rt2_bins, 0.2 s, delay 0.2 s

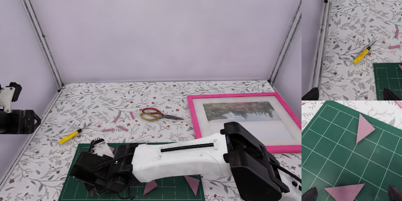R 181 147 63, 56 30 -77, 46 -89 -1, 92. L 279 397 206, 69 -5 -72, -6 -100 1, 84. Camera -161 -6 635, 77 2 -64, -2 -100 -5

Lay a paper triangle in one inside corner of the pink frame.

0 128 126 125 127 128 128 1 128 128 128 128 128 128 24
